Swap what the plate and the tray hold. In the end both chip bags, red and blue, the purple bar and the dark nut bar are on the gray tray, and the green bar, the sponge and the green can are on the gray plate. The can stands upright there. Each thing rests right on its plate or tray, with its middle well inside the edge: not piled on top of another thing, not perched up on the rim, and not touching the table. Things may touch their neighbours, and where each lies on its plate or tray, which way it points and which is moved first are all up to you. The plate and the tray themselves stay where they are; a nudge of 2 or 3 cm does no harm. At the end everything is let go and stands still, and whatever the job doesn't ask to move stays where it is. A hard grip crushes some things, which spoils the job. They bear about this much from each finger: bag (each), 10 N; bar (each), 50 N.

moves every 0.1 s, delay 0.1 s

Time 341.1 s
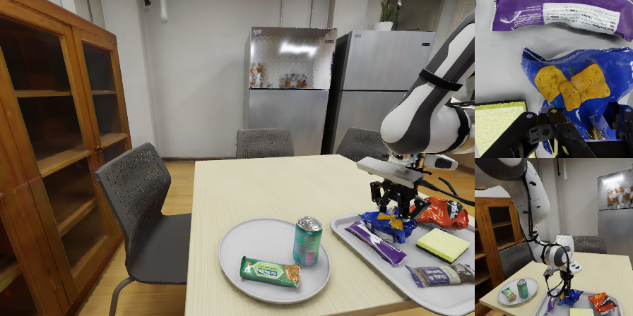C518 R609589373499600498461502592043e609437298

R502496501502503499540
R502497500502502499540
R501497499501501499532
R500497497501500499524
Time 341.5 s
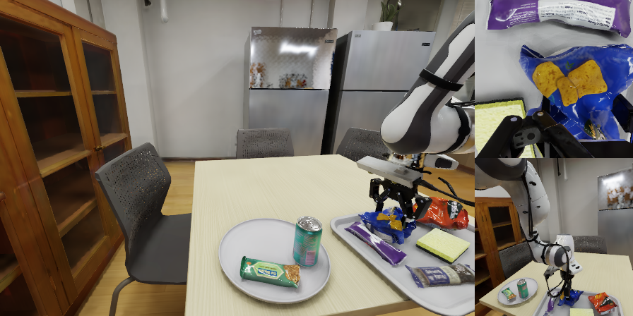C518 R609589374499600499463500593069e609437298

R499498496500500499514
R499498496500500499505
R500498497
R500499498
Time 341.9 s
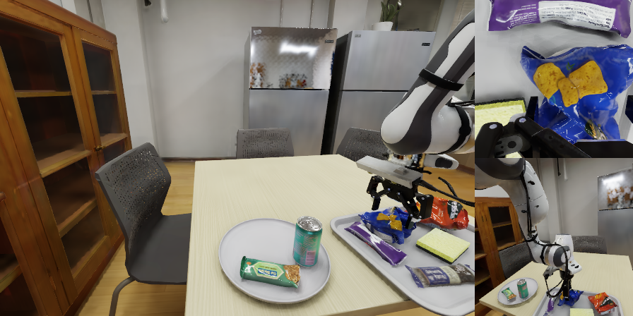C518 R609588373500600500464500593088e608436297

hold
hold
hold
hold
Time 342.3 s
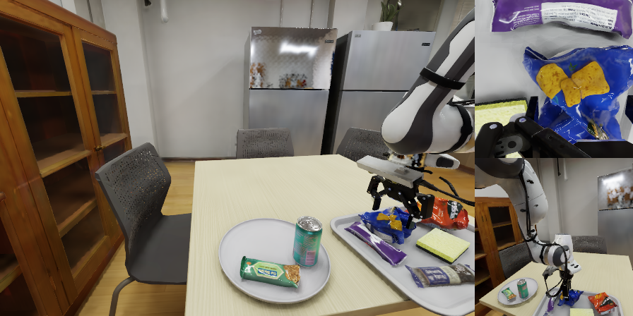C518 R609588373500600500464500593088e608436297

hold
R501484501
R501468501
R504440499
R507417494
R532419480498496500500
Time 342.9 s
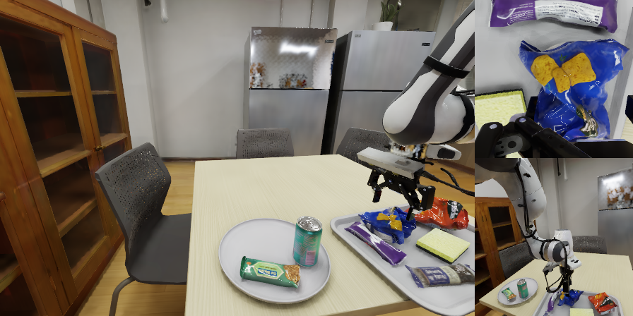C518 R609583375500600502464499593088e607433295

R556431467497493501500
R577466457497491501500
R587497453497490502500
R573532459497491502500
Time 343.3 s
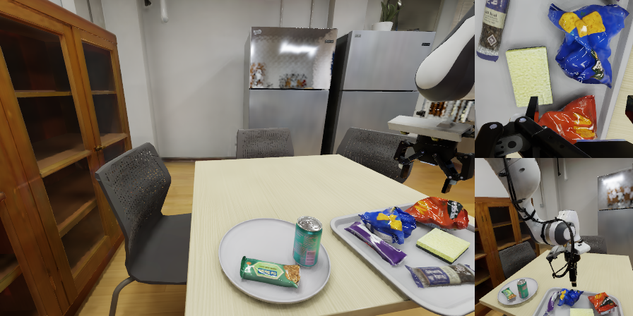C518 R626561369502600502459499591088e611421280

R556554469498491502500
R523557487499494502500
R499553502499496502500
R489531510
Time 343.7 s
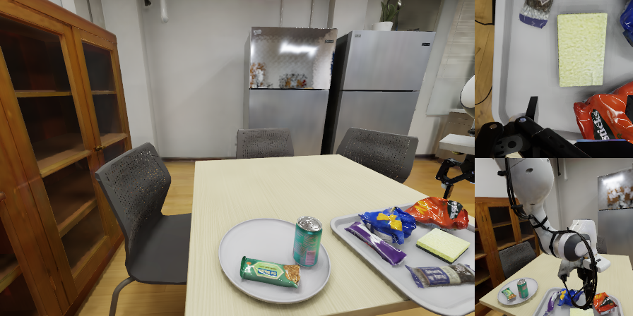C518 R643569359501600500455501589088e618422280

R489510513
R494499514
R498496512
R499497508
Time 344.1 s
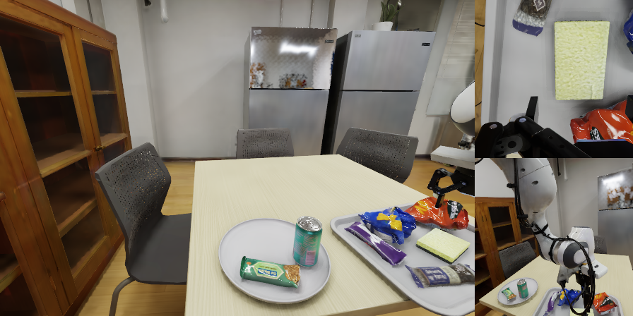C518 R640576359501600499453501588088e619425285

R499499506
R499499505
R499499504
R499500502
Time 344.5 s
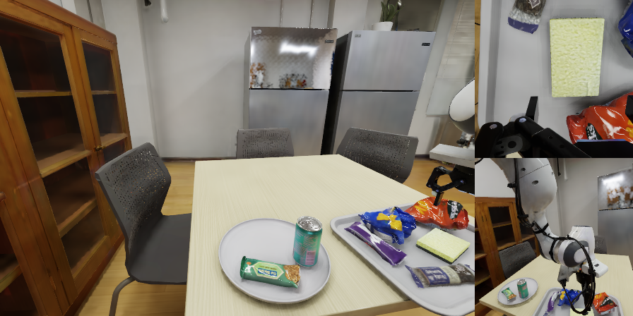C518 R640576361501600500453500588088e618425285

hold
R500502499
R501502499
R501502500
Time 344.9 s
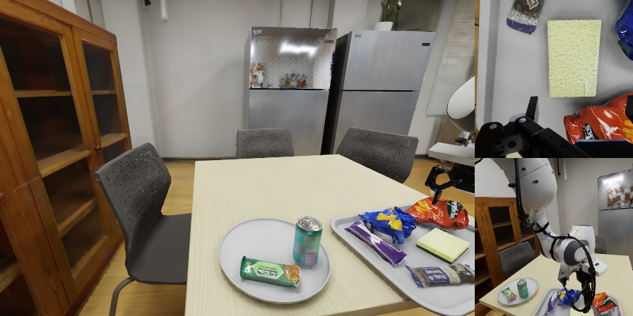C518 R640575361500600500453500588088e618425285

R501502500
R501502501
R500502501
hold
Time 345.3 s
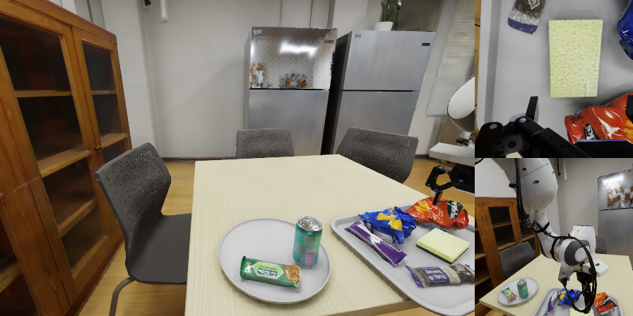C518 R640575361500600499453500588088e619426285

hold
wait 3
R501510503
R501521506
R502542508501499500500
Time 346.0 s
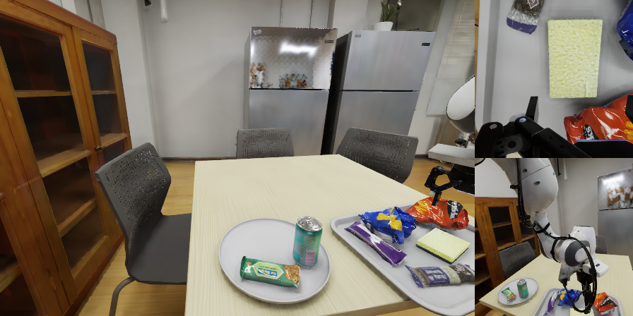C518 R640576361500600499453501588088e619426286

R502559511
R502561509
R501557505
R501537503
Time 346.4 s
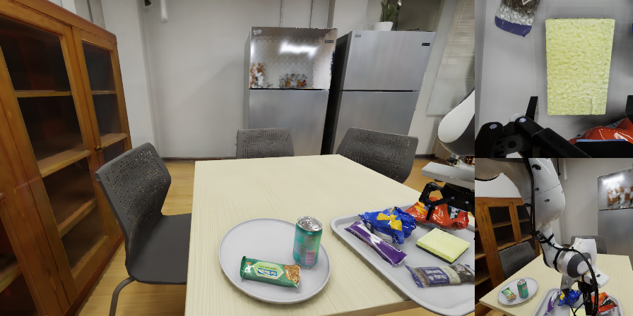C518 R640590362499600498452502588088e621434293

R501519502
R501505504503499499500
R501497504503499499500
R501496504503499499500
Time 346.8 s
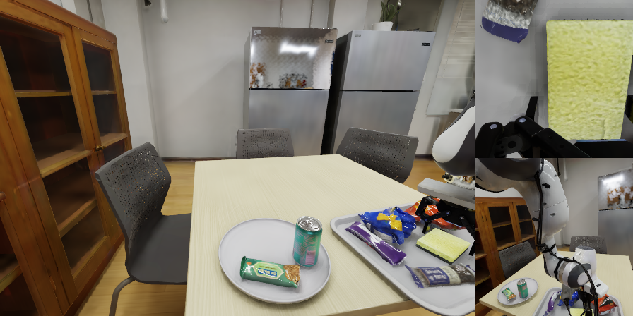C518 R640598361499600497452502588088e622440298

R501497502503500499500
R500497502
R500497502
R500497501503500499460
R500497501503500499460
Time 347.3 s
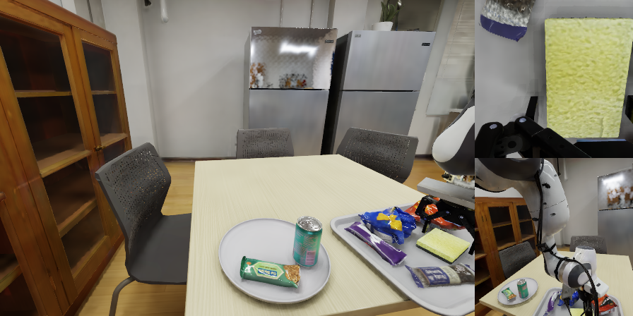C518 R640598361499600498452502588088e622440298

R500497500502500499460
R499498498501500499460
R499498497500500499460
R499498497500500500460
